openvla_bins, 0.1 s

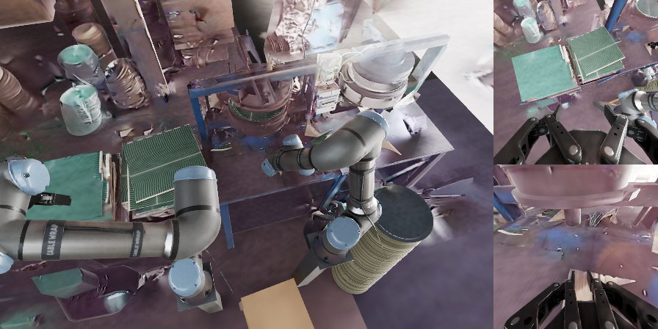R 182 -53 1516, -30 -22 93, 91 -34 22, 28. L -575 112 815, 2 24 97, 100 3 -3, 88. Camera 1261, 0 -53 -85

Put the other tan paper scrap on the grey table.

128 128 129 128 128 128 80 128 128 128 128 128 128 255
